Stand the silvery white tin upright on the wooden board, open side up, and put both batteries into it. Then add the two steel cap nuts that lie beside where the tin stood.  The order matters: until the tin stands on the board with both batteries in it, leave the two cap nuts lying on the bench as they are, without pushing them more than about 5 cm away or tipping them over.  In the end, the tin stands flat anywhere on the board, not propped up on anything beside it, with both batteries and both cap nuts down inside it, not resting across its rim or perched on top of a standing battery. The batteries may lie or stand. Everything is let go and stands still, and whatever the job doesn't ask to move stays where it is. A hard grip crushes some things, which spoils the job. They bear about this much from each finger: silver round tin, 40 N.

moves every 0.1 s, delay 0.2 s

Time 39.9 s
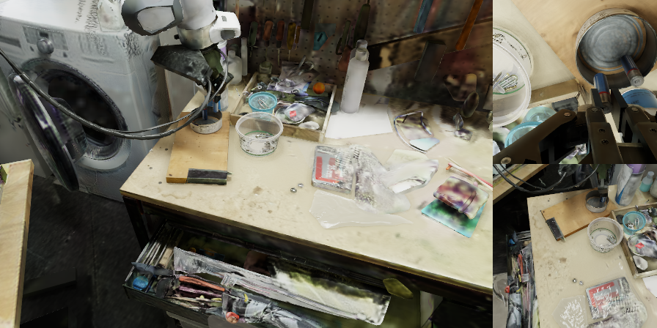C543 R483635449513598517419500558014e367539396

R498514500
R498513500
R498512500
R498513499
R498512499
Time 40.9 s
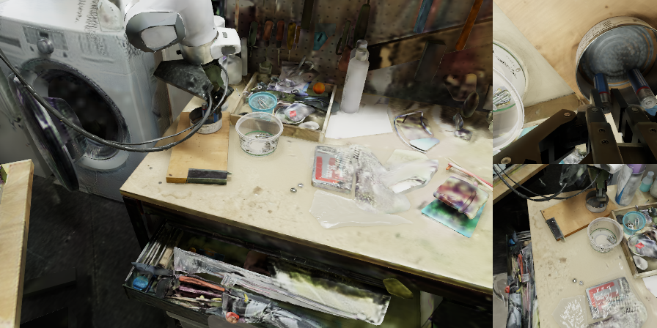C543 R483642449512598517419500559014e370540396

R498503500
R499503500
R499501500
hold
hold
hold
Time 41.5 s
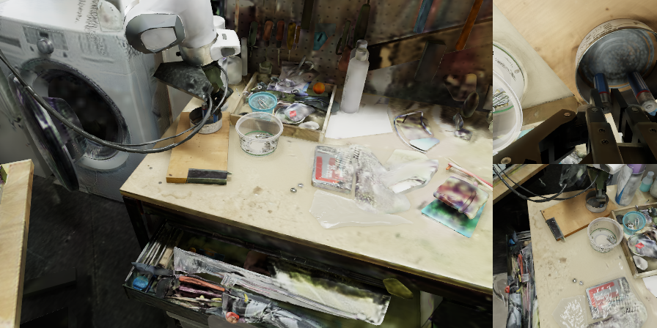C543 R482643449512598517418500558014e370540396

R500499500500500500514
R500499500500500500510
R500499500500500500510
hold
R500488500
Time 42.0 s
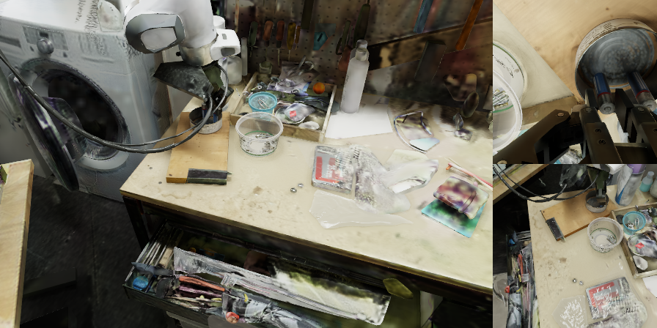C543 R482643449512598517418501558023e370540396

R500477499
R509471489
R516468479
R517473474
R522483468499507503500
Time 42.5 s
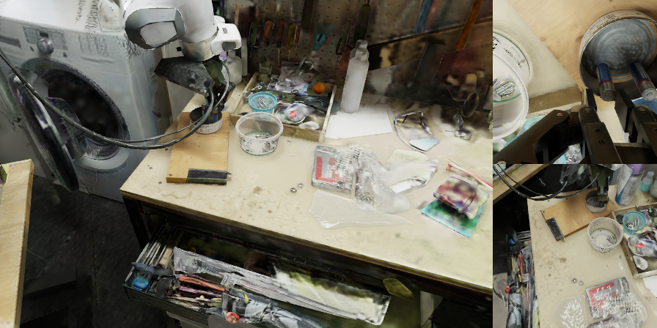C543 R484639449514597517418502558024e369540396

R526492466500513504500
R523498472500514504500
R527502472501518504500
R530504472501520504500
R526504476501519504500
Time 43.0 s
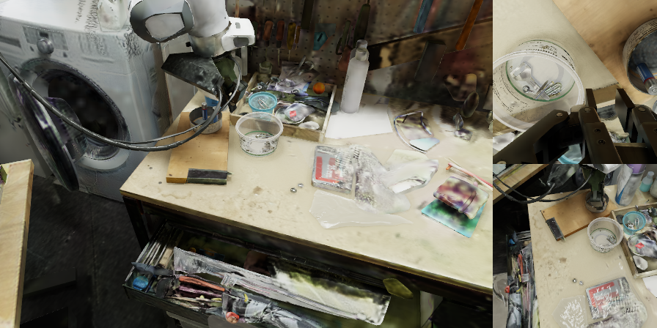C543 R493633437517597515424503564024e371541394

R528503473500520504500
R530503470500522504500
R527502474500519503500
R529503471500520503500
R531503469500521503500
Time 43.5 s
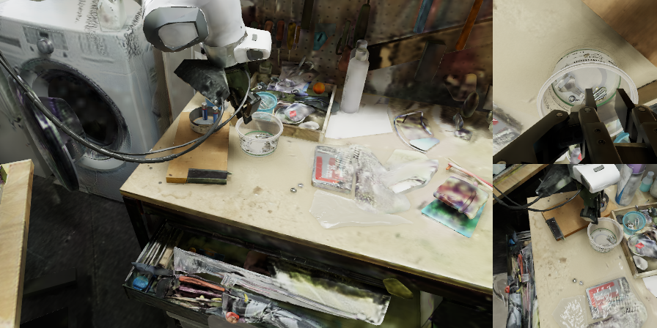C543 R503634427519597512439502579024e376545393

R527503473500519503500
R530503471500520503500
R531504469500522504500
R528504473500520504500
R530506471500521503500
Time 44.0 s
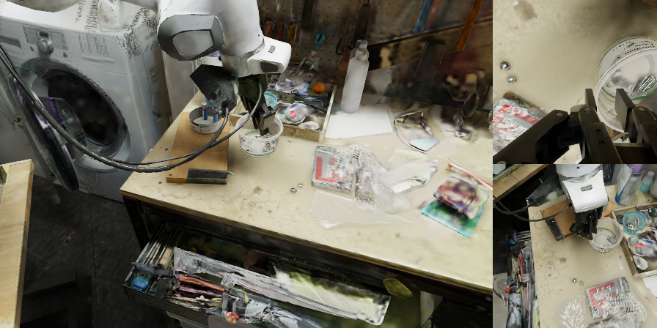C543 R512634417521597509458501591024e382550393

R532508469500522503500
R528508473500519503500
R526512475500517503500
R523515479500514503500
R520516482500512503500
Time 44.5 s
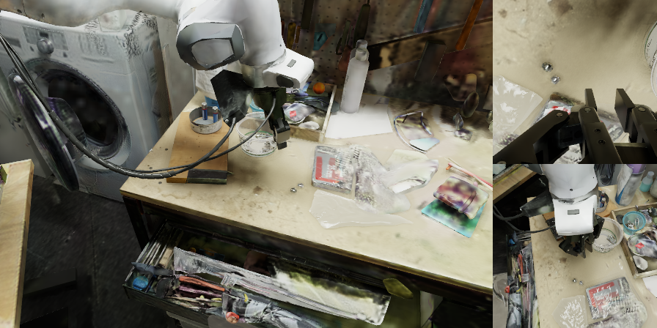C543 R522635406522597504479501598024e388557392

R517516484500510503500
R513513487500509503500
R510511490500507503500
R507510492501505503500
R506509494501504503500
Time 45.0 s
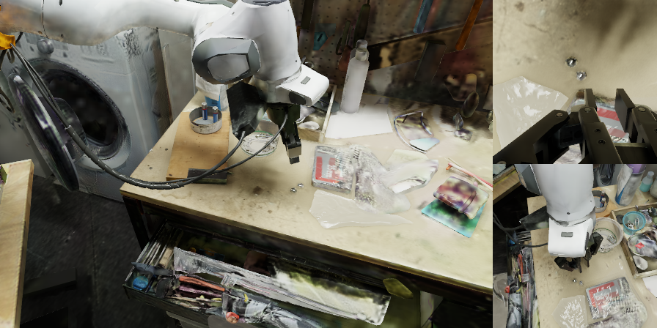C543 R529640400522597501488501599024e394565391

R505510494501504503500
R504510494501504503500
R503511495501503503500
R502509496501503503500
R500506497501503503500
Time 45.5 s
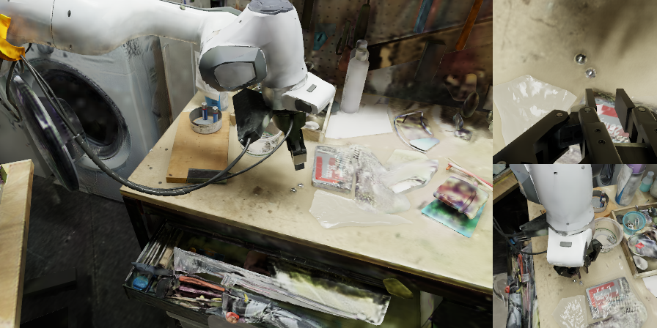C543 R531642398522597501490502599024e396570390

R499504498501503503500
R498503499501503503500
R497502499501503503500
R497503499501503503500
R498503499501503502500
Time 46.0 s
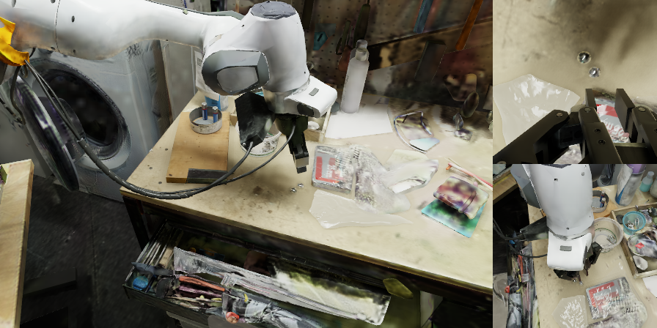C543 R532643397522597501490502599024e397572390

R499502500
hold
hold
hold
hold
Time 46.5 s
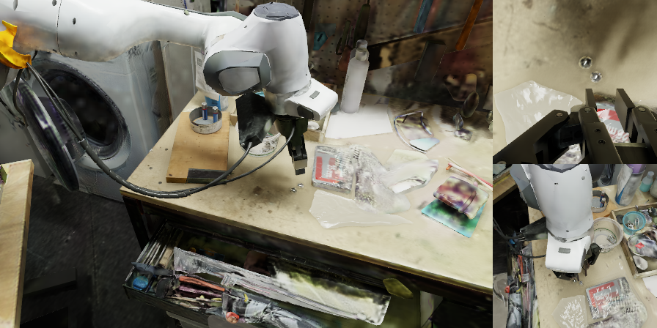C543 R532644396520598500493501600024e398573389

hold
hold
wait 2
R502508499500496500506
R504516499500492500506
R506523499500491500500
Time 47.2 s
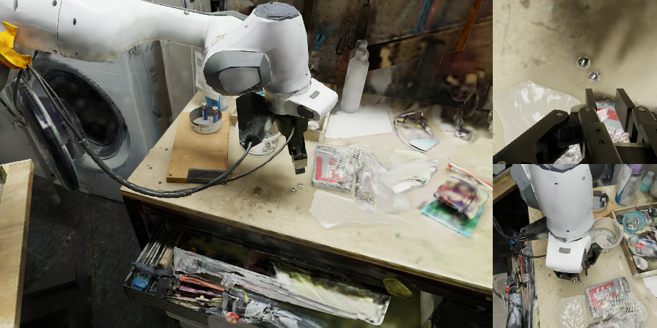C543 R532644397520598501493500600025e398573389

R508526498499491500500
R510524499499492499500
R510520500499493498500
R510515500500493498500
R510512500500494497500
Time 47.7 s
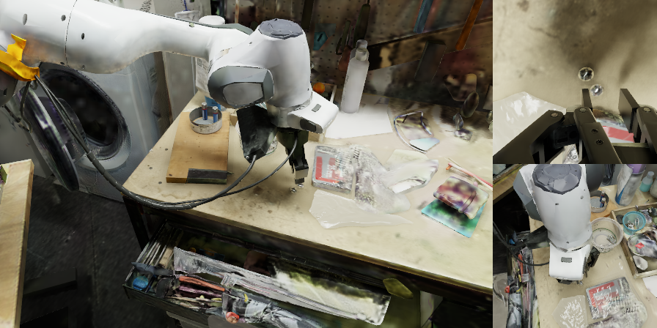C543 R532652397518598502487500599030e400577388

R510510500500495497500
R510510500500496497500
R510510500499496497500
R510510501499497497500
R509507501499497497500
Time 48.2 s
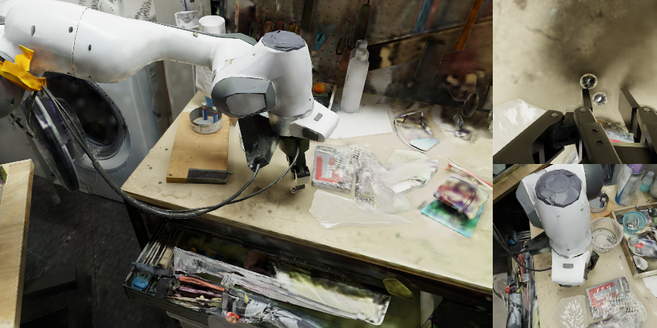C543 R533656397517598503485500599030e401580388

R508505500499497497500
R508503500500497497500
R507503500500497497500
R507503500500497497500
R507503500499497497500
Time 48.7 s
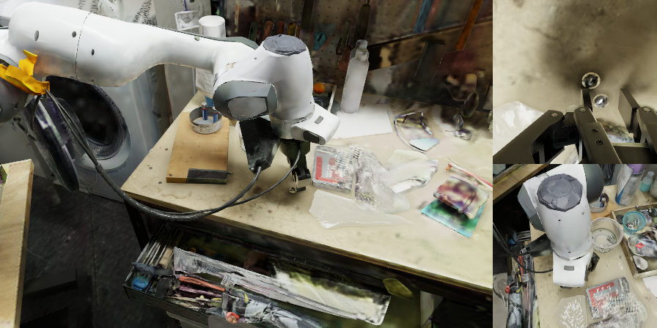C543 R533657397518598503485500599030e402582388

R505503501500497498500
R503503501
R502503501
R501503501
R501503501
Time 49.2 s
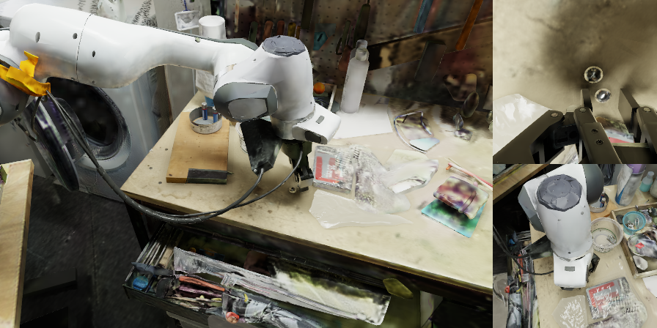C543 R535657397520598503483500598030e402582388

R500503501
R500503500
R499503500
R499503500
R499503500
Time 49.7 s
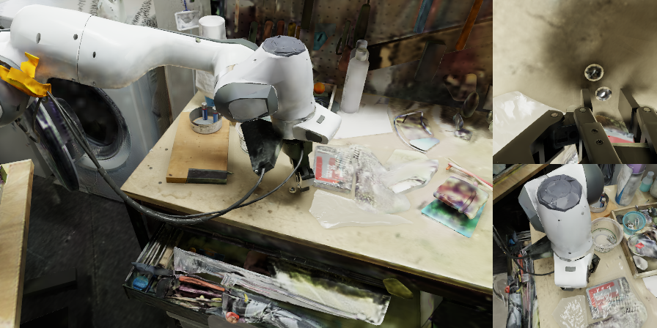C543 R535657397520598503482500598030e402583388

R499503500
R499503500
R499502500500500500470
R499502500500500500470
R499502501500500500474
R498503502500500501484
R497502502500500501487
R497501502500500501487
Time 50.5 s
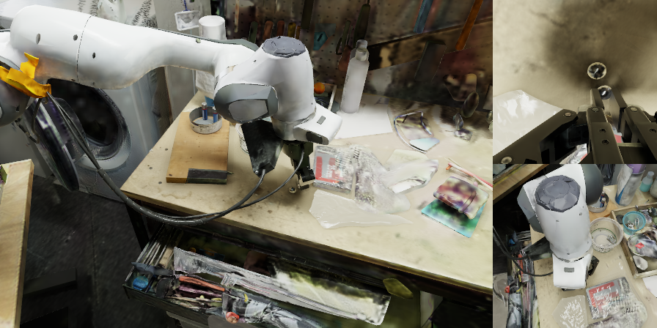C543 R536657396521598503482500598013e402583388

R495491502500500501487
R493480501
R487460501500499501490
R482439502500498501490
R468428511500491501490
R466440510500492503490
R452445518499487504490
R446462523499486504490
